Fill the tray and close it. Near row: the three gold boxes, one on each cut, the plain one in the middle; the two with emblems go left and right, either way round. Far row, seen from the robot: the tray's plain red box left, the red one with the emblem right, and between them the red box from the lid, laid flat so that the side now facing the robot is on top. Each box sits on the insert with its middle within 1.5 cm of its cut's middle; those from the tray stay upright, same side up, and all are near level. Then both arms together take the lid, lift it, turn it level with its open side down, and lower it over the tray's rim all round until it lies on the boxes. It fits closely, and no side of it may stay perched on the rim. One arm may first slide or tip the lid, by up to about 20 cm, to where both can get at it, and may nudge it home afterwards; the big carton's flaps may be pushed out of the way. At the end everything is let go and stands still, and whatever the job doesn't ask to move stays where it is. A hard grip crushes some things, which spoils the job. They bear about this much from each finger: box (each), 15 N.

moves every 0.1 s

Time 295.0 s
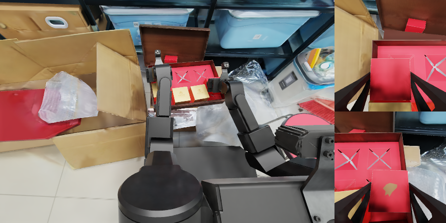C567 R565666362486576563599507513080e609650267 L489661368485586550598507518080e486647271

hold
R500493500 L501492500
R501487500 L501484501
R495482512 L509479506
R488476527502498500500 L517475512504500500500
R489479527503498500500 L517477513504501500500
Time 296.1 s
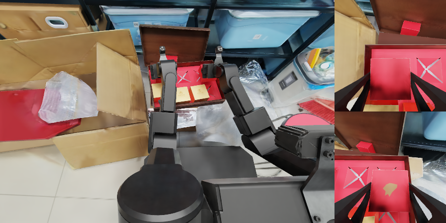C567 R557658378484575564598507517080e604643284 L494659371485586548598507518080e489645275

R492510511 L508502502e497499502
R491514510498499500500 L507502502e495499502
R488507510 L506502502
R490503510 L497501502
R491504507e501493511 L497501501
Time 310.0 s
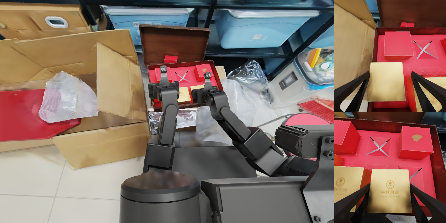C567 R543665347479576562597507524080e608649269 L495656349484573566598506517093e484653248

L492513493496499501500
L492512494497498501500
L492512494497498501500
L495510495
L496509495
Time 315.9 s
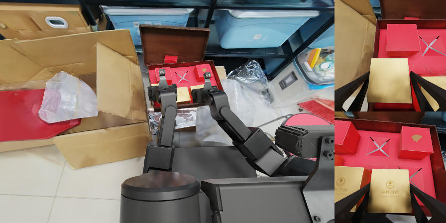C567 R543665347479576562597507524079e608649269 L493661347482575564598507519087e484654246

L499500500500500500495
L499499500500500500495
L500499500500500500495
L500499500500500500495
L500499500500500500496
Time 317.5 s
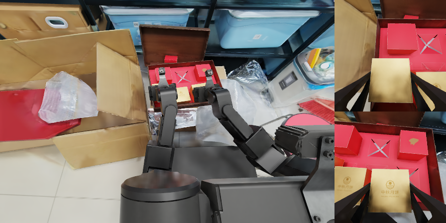C567 R545660348479577561597508524080e609649270 L494657345484578560598506518080e483653248

R534493518502504500500 L496454507504500501500
R529498514501504500500 L494456508505500502500
R522505512501503500500 L479467507506500502500
R516511510 L463480503504500502500e481496500
R517515509499502499500 L458485502503499502500e479496497
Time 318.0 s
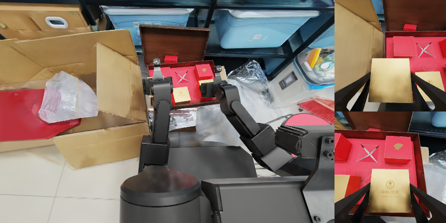C567 R554662353480575563597508521080e615648271 L487645346484577562598506517080e479652252

R515516505498503498500 L461487500503498501500
R508513502 L465489500
R503510501 L462489500502498503500
R503508500 L475491500
R502506499 L482493500
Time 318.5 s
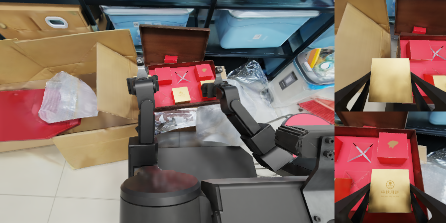C567 R556665355482575563598507519080e616647271 L473642345483576563598506519080e470650250

R502505499 L483493501
R502505499 L478493500
R502505499 L481494500
R502504499 L487496500e483494498
R502503499 L488497500e482493498
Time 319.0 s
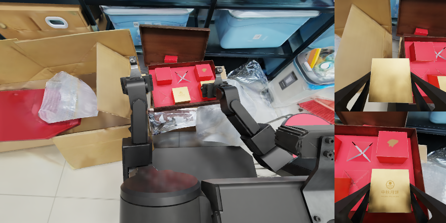C567 R557666355482576563598507519080e616647270 L466640344483576563598506520080e466648249

R501502499 L487497499
L492499499
L492500499
L492500499
L493500499
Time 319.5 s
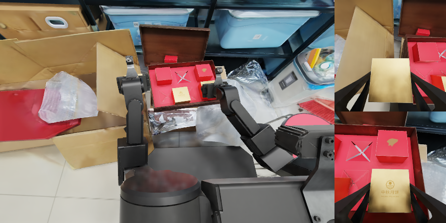C567 R557666355482576563598507519080e616648270 L464639344483575563598506519080e462647248

L495499500e490496499
L496500500e491496499
L496499500
L502502500
L503502500
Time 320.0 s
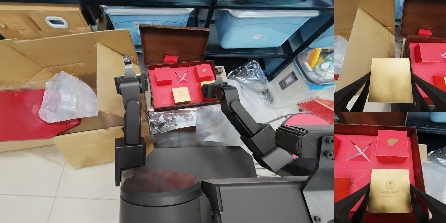C567 R557666355482576563598507519080e616648270 L462639344482575564598507519080e460646248

hold
hold
hold
hold
hold
R500500500500500500514
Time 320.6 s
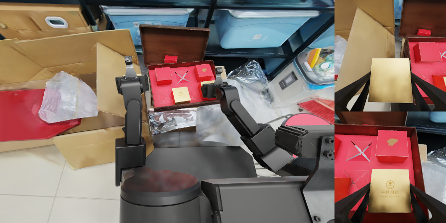C567 R557666355482576563598507519081e616648270 L463639344482575564598507519080e460646247

R500500500500500500514
R500500500500500500510
hold
hold
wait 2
R501480498500499500500
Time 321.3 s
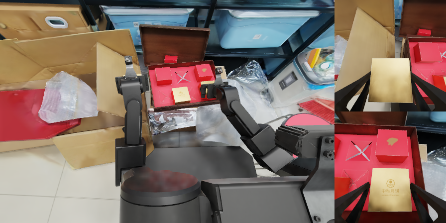C567 R557666354483577561598507519092e616647270 L463639344482575564598507519080e460646247

R502460494500498500500
R495455497504490500500
R488461501507483499500
R488480499504481498500
R486490496502480498500
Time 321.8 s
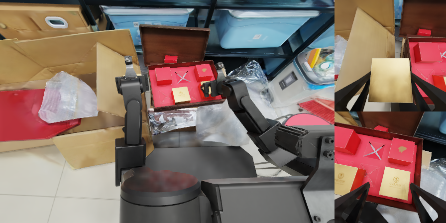C567 R553655351470577556591507540092e622644275 L463639344482575564598507519080e460646247

R485491497502480497500
R486490499503481497500
R486491499502481497500
R487495498501481497500
R488497499501481496505
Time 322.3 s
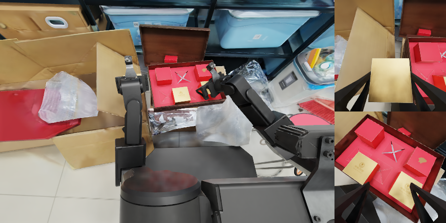C567 R545652348453577543571504570093e627638282 L463639344482575564598507519080e460646247

R488497500501481496505
R488497500501481496500
R488497500502482497500
R488498500501482497500
R489499499500481496500e502479525
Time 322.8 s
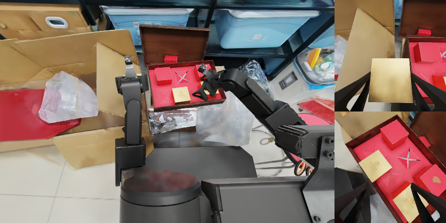C567 R537650345443578525542502591096e628631292 L463639344482575564598507519080e460646247

R489498501501481496500
R489498501502482496500
R488501500501482496500
R484502498500481496500
R482502499501483497500
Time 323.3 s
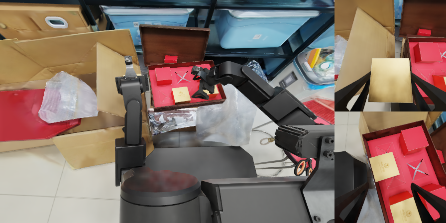C567 R531650344442581507510499599096e626622302 L463639344482575564598507519080e460646247

R479501498501485498500
R482503497500488498500
R489502500500493498500
R491500500500494499500
R491501498501493499500
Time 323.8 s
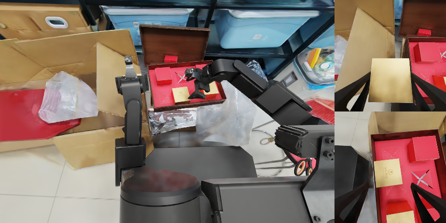C567 R526652342443582497494499600096e621618308 L463639344482575564598507519080e460646247

R488500499501493499500
R487499498501493499500
R489499499501493498500
R489500499501493498500
R492499500500495499500
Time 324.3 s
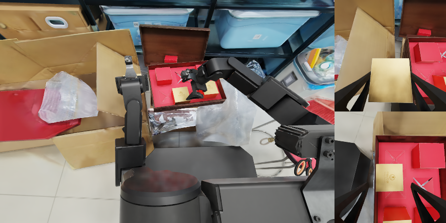C567 R522652341445583491483499599096e616615311 L463639344482575564598507519080e460646247

R494499500
R497499500
R497498499
R497498499
R497498499
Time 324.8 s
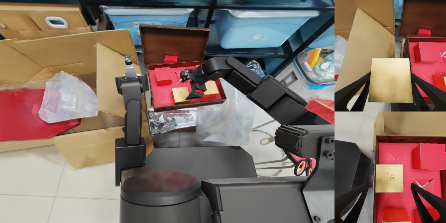C567 R522653341445583490482500598096e615615311 L463639344482575564598507519080e460646247

R497498500
R497498500
R498499500
hold
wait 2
R497508499
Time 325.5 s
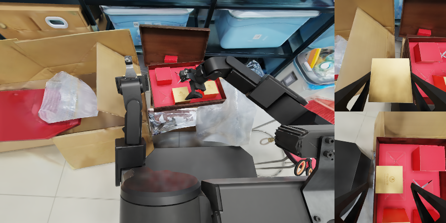C567 R521652341445583490482499598096e615614312 L463639344482575564598507519080e460646247

R495515498
R495515497
R496515496
R497516496
R498516495
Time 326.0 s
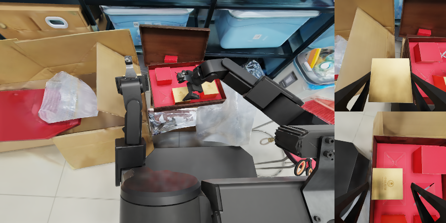C567 R519656342445583491481498598096e612615312 L463639344482575564598507519080e460646247

R498514494
R498511495
R498511496
R499512497
R499513496
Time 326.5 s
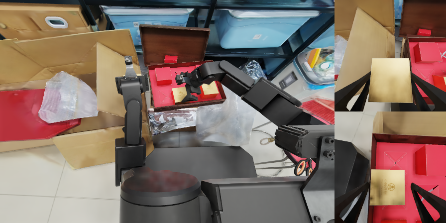C567 R518660342445583491481498598096e611616311 L463639344482575564598507519080e460646247

R500511496
R500508495
R500505496
R501505496
R500505496
R500505497
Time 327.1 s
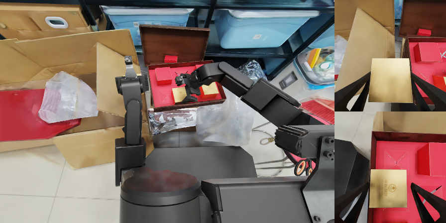C567 R518661341445583491481499598096e611617311 L463639344482575564598507519080e460646247

R500504498
hold
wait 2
R500502499
R500502500
R500502500500499500495
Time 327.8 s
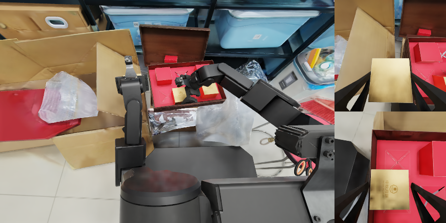C567 R518663340445583490481499598096e611618310 L463639344482575564598507519080e460646247

R500501500501499500495
R500500501501500500495
R500499500500500500495
R500498500500500500495
R500499500500500500495
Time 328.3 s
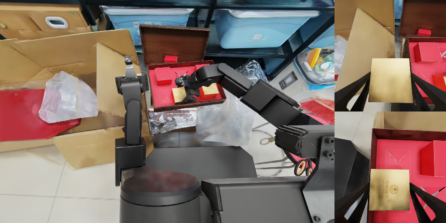C567 R518663340445583490481499598086e610618310 L463639344482575564598507519080e460646247

R500498500500500501495
R500499500500500500495
R501499500500500500495
R500499500500500500495
hold
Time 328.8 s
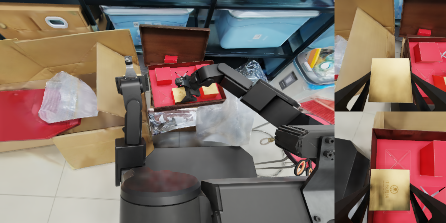C567 R518663340445583490481499598080e610617310 L463639344482575564598507519080e460646247

hold
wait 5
R501493500500500500495
R502486500500500500508
R491480502
R482477506
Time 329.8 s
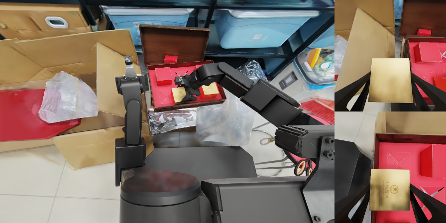C567 R517659339446584489481500598079e609617311 L463639344482575564598507519080e460646247

R472482508
R465488505
R471497505500501500500
R484507507
R491511507
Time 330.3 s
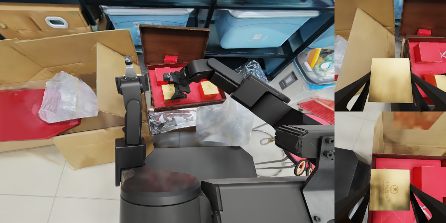C567 R504656340444583490480499598079e600614313 L463639344482575564598507519080e460646247

R492511506
R492509504
R493507504
R495505504
R497506504
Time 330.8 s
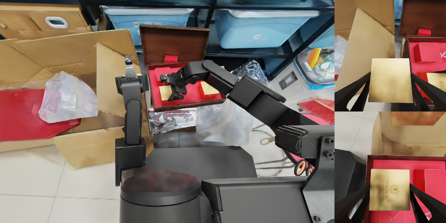C567 R501659341445583490481500598079e596614313 L463639344482575564598507519080e460646247

R498506504
R499508504
R499506503
R499503502
R499501501e500495503
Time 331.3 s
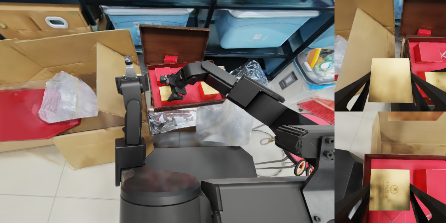C567 R501661341445583490481499598079e595614313 L463639344482575564598507519080e460646247

R499501502e500495503
R501500503
R501500504
R501500503
R501501503
R501501502
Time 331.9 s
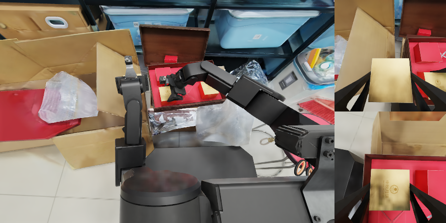C567 R501662341445583490481499598079e595613314 L463639344482575564598507519080e460646247

hold
hold
hold
R500500500500501500515
R500500500500501500515
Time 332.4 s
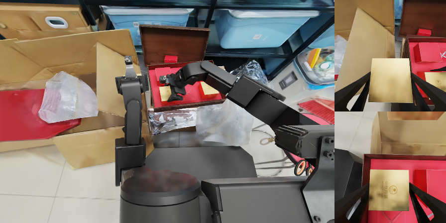C567 R501662341445583490482499598088e595613314 L463639344482575564598507519080e460646247

R500500499500500501510
hold
hold
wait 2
R502485499
R505470500
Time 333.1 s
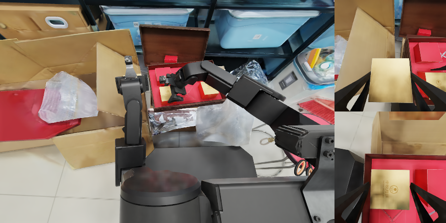C567 R501660340446584489481500598093e596613314 L463639344482575564598507519080e459646247

R505465500
R514466510503506503496 Le492496500
R521468515504511504500 Le490495500
R517478508503507504500
R517490507503510505495
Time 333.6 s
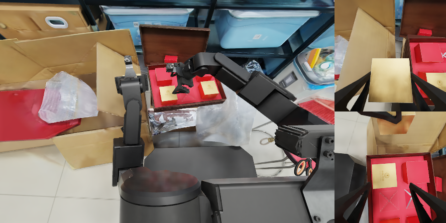C567 R507646346443582501493495600088e605613314 L462639344481575564598508519080e457644247

R519497510503515506495
R527498512504517506495
R531497517505518506495 Le489494500
R523494512505515506495 L516502500e498498505
R518495508503512505495 L527502500
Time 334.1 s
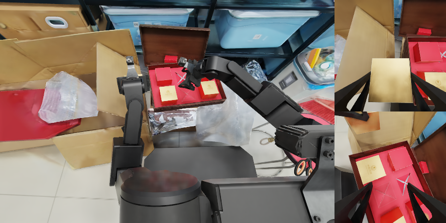C567 R518645353439576523523489597079e615621306 L464640344480575563598509520080e457644248

R516496508503511505495 L538502502
R518497511504512505495 L548500504501502496500
R520498510503512504495 L547498505502502497500
R520498509502512504495 L543494507503501498500
R519497510503512504495 L545494506503501497500
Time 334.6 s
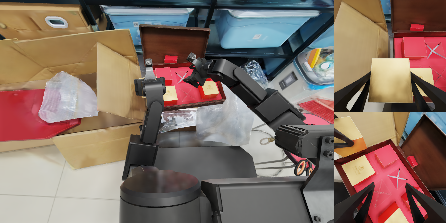C567 R525643360440569540544486589070e620626301 L482644344481576562598510519080e468648252

R519497510504512504495 L546495506503500497500
R519498509503512504495 L545497506502501497500
R520498509503512504495 L545498506501501497500
R520498510503512504495 L542499506e542506509
R520498510503512504495 L544499507e545506508
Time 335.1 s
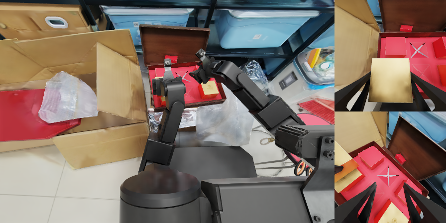C567 R533642366446563557563485576061e622630295 L500644345481576563598509519080e483651256

R519499511503512504495 L546500506501501497500
R519498512503512504495 L543500505
R519499512503512504495 L542500505
R516498516503512504495 L545500505
R515499519503512504495 L545499506
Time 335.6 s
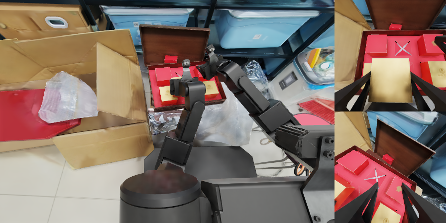C567 R543640374457555571579485560052e622633292 L518646347481576563598509519080e498652257

R513499522503512505495 L544499506
R512503527502513505495 L534508506
R513506532501514504495 L524517505
R511506530501512503495 L515523502
R511501533502512503495 L510527499e495501499
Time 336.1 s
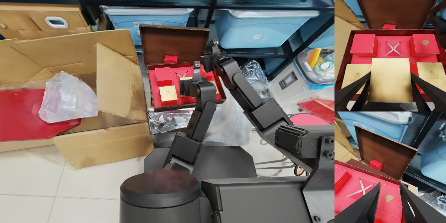C567 R549641387470548582591488541043e616634293 L529652349482574565598507519080e505652258

R512499537503513504495 L509530497497500498500e490501499
R511501537502512504495 L502528499
R512503536501512504500 L494524499
R514504536501513504500 L496521497
R512503534501513503500 L497516498e485500504
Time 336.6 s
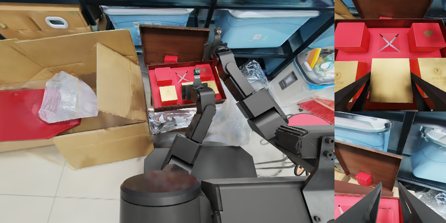C567 R554639404485541590598494520037e607630300 L531662349484575564598506518080e504653256

R506504521500508502500 L496511499e482499508
R504505517500506502500 L495504502
R507504517501506502500 L496502503
R506503517500506502500 L495502503
R503500514500505502500 L496502503e488497510
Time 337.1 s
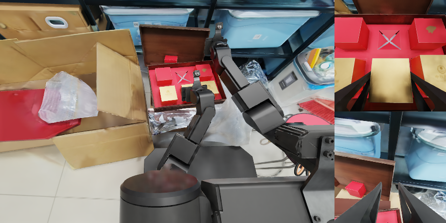C567 R557640413494538592600495509037e601626304 L531663348484576563598506518080e500652258

R501501511499504502500 L496502503e486497511
R501502509499503502500 L497502503
R502502509500503502500 L499502500
R502502508500503502500
R500502508499503502500 L501501499
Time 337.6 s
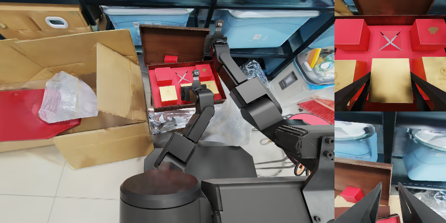C567 R558640417498538593600497504037e598623307 L530663349483575564598507518080e497652260

R500501507499503502500e497489509 Le491498507
R499500505e499491507 Le491498507
R499499503
R500502501
R501503500
